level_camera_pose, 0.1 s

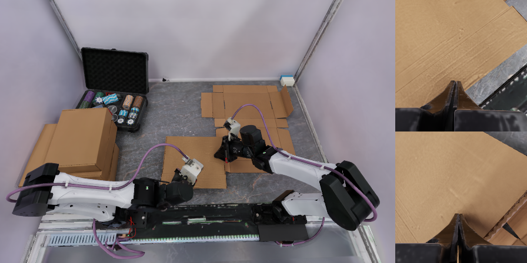R 88 779 394, -72 55 43, 68 46 57, 0. L -18 759 266, 50 57 65, 78 2 -62, 0. Camera 866, 1 84 54, 100 -1 0
R522695348428555543568546557000 L496690316550557565578502438000

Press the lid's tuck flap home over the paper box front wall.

R523697347429556543570545556000 L497692318554557562574502433000
